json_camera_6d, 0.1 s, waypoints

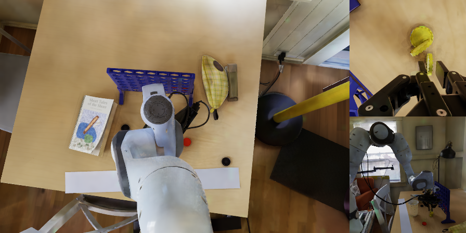R -66 -2 948, -8 4 100, -57 82 -8, 21. Camera 968, 0 -16 -99
{"arm": {"position": [-0.066, -0.002, 0.948], "rotation": [0.821, 0.570, 0.045, -0.566, 0.821, -0.076], "gripper": 0.021}}

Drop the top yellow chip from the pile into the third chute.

{"arm": {"position": [-0.066, 0.001, 0.951], "rotation": [0.813, 0.579, 0.051, -0.574, 0.814, -0.085], "gripper": 0.021}}
